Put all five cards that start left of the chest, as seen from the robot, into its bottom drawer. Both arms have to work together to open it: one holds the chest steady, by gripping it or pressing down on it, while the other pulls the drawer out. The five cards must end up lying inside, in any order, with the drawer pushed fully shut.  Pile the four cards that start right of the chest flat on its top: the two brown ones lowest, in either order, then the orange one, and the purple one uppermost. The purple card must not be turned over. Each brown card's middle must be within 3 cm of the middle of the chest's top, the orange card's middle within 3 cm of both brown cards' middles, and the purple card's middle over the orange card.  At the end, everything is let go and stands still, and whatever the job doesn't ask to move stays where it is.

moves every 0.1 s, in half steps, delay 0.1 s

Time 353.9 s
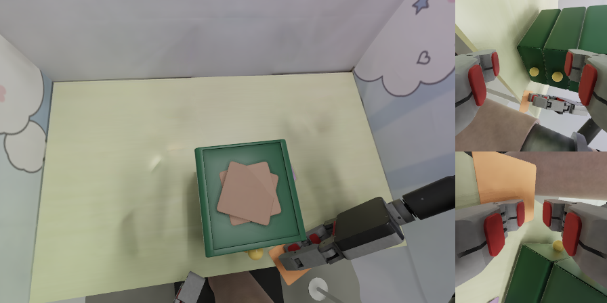C573 R557647222439569461441428464038e620594204 L496633211541544580520410539106e447592188

R475484487498520522500e519512438
R460490478499522530500e520510412
R445494470500522538500
R444494464502528538500
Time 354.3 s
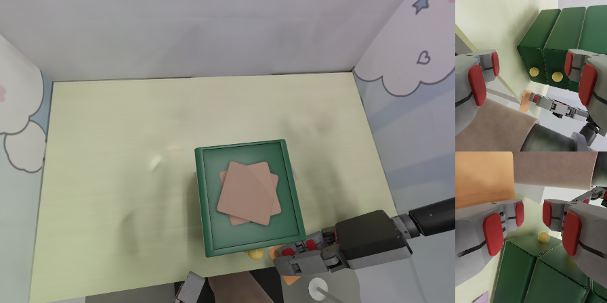C573 R549643220422555470452417470038e621595191 L496633211541544580520410539106e447592188

R448492462504536537500
R464490464503542528500
R482492464500546522500
R502494462490552517500e494418367
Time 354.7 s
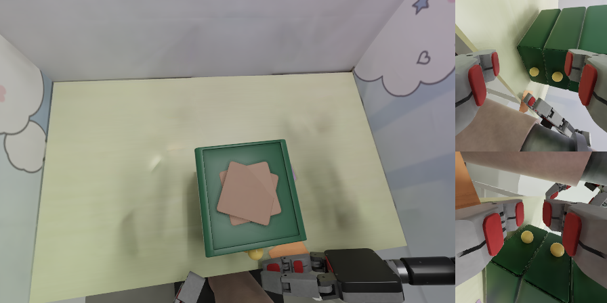C573 R539641213406534497468408477038e618587163 L496633211541544580520410539106e447592188

R520496462480558516500e501406379
R537504454470556513500
R549514455463554510500
R548524465465548510500
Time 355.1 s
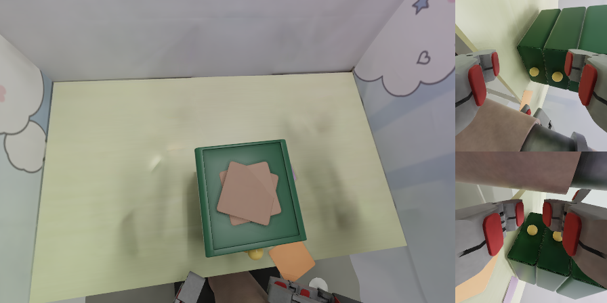C573 R544641205409526532474403505038e615570141 L496633211541544580520410539106e447592188

R541532472469544511500e503462476
R534546480475540507500e505482487
R528552485481536506500
R527540495496530500500
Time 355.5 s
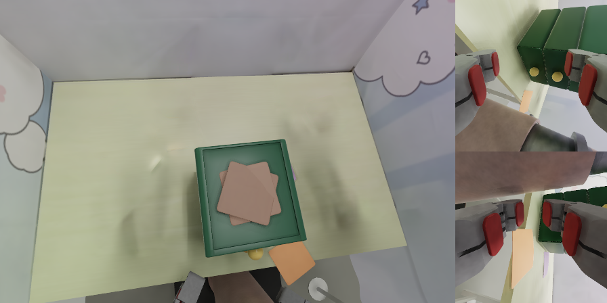C573 R552648200422529555487406532038e614562136 L496633211541544580520410539106e447592188

R528532501507526493500
R530516503513518489500
R530504505517514488500
R522500504515510488500
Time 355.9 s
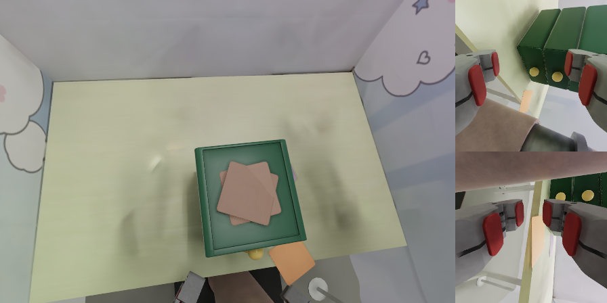C573 R558654200434529569487405528038e615565138 L496633211541544580520410539106e447592188

R514500500509506491500
R508498503504502496500
hold
hold
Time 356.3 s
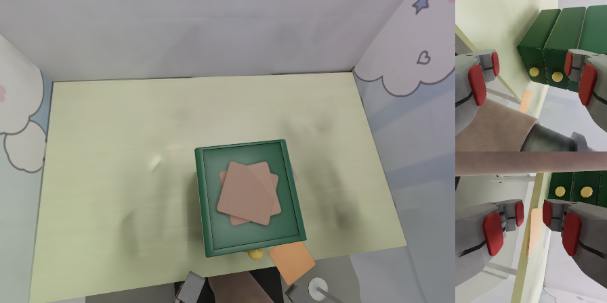C573 R561653200438528573483404522038e617568139 L496633211541544580520410539106e447592188

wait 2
R499500510502502502500
R496500522506502503500
R493500531508500505500
R492500539507500507500
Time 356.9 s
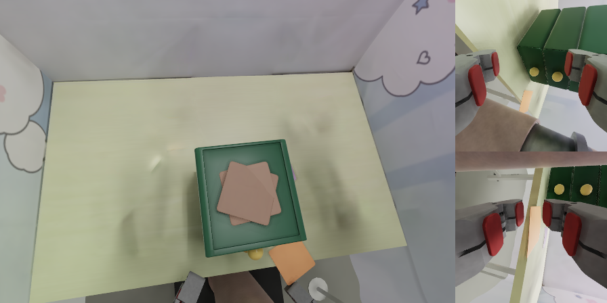C573 R560654203438525575484403520038e618570141 L496633211541544580520410539106e447592188

R494500534508500505500
R495500526506500505500
R496500514502500502485
R500498504500500500485
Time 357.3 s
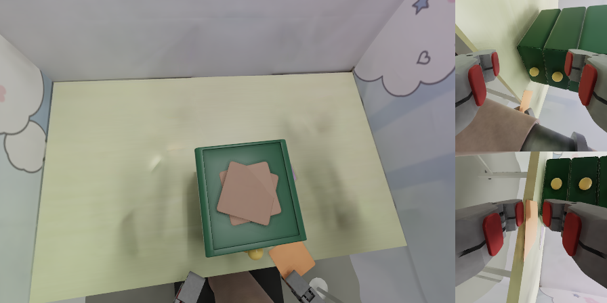C573 R559654210438520576488402515032e620576146 L496633211541544580520410539106e447592188

R500496500500500500487
R500496498500500500490e511496493
R500498500500500500506e513496491
R498496498
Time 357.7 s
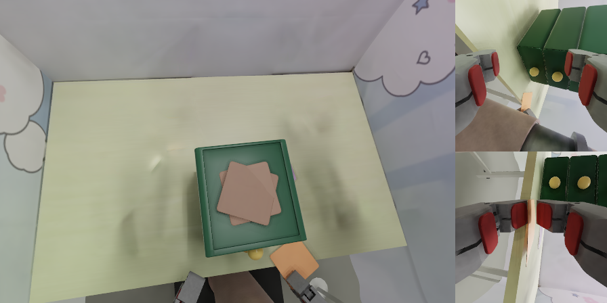C573 R559653210438519576488402515010e620575145 L496633211541544580520410539106e447592188

R500490500
R500484502
R502476504500504500500
R503472506498508498500
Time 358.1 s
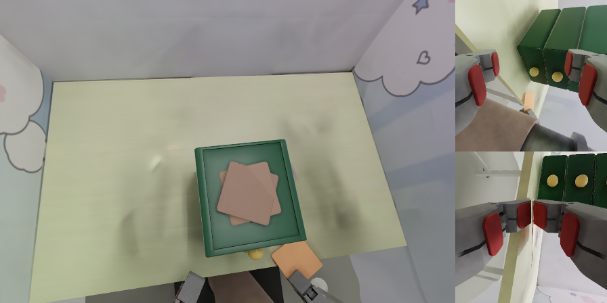C573 R560650211438519576488402515009e620572142 L496633211541544580520410539106e447592188

R501478506498508498500
R499482506498508500500e488474483
R500490502e497484488
R500496498
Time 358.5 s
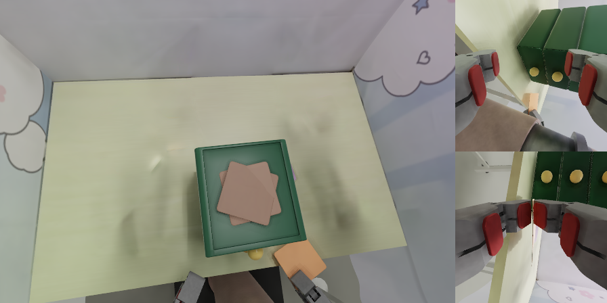C573 R560646212442521579488402517009e615566138 L496633211541544580520410539106e447592188

hold
hold
R500494502509498491500
R500488502518496484500
R502482498527490473500
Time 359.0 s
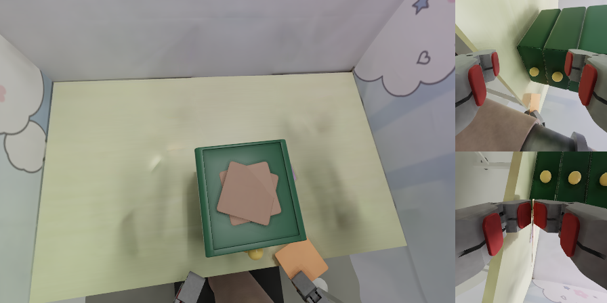C573 R560645212443520580483402512009e615565138 L496633211541544580520410539106e447592188

R502476498536486462500
R500478496539484456500
R497480494539482452500
R496480496540480450500
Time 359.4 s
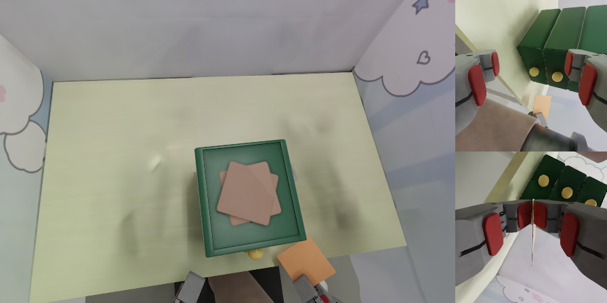C573 R560640212439515578455413482009e615565138 L496633211541544580520410539106e447592188

R494482495538480450500
R490484497539478452500
R486488498541476454500e499490494
R480490502543474456500e504496496
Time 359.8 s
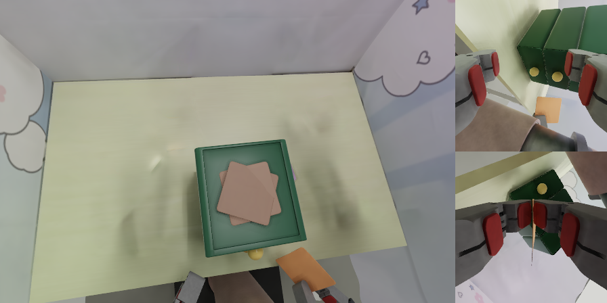C573 R558636211433516572433446449009e612562137 L496633211541544580520410539106e447592188

R474490503543470460500
R465488510542464464500
R456486515542460468500
R450480519530456479500
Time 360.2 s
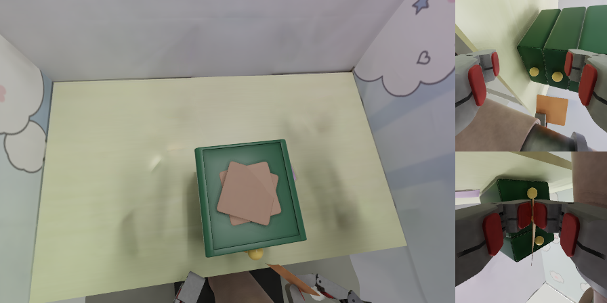C573 R551634212421516559439486422009e613564137 L496633211541544580520410539106e447592188

R445472520517452490500
R458468518504460500500e546546519
R468468513491470505500e554544520
R472466503483474508500
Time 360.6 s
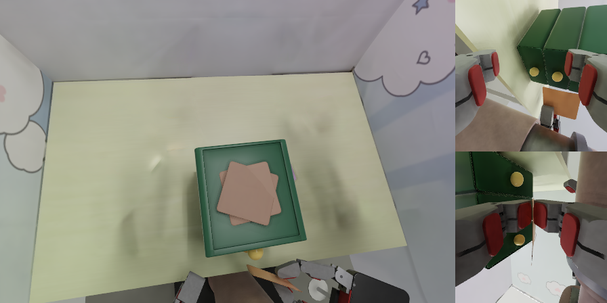C573 R541628216407516533466496406009e618572142 L496633211541544580520410539106e447592188

R477466506479476512500
R481466504473478511500
R481466504471480511500
R481462504467482510500
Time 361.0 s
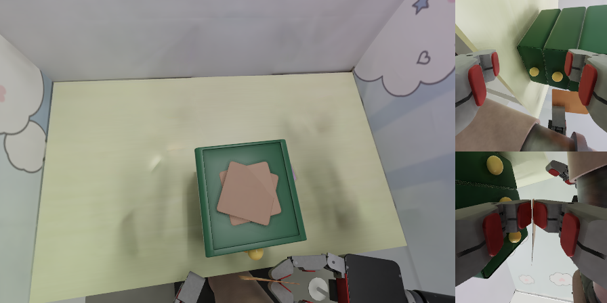C573 R536621216402512513484474405009e626582151 L496633211541544580520410539106e447592188

R484462502463482510500e528538557
R484462502461482508500e524534559
R484462498459482508500
R486460498459484506500
